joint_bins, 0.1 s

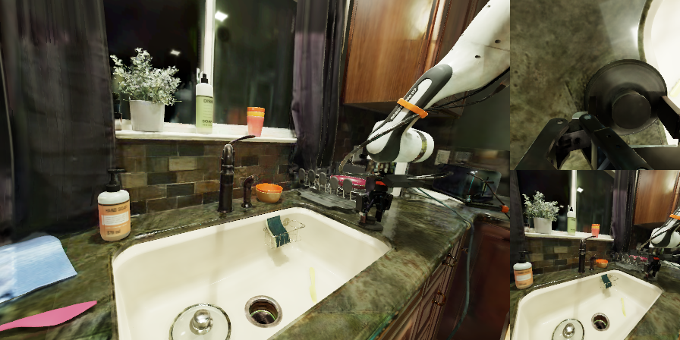R joints -3 7 -13 -143 4 150 -4, 446 -130 23, -3 1 -100, 27 96 0, 62. Camera 100 608 309, 82 -54 -19, -53 -84 7

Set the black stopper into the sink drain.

128 128 128 128 128 128 128 64
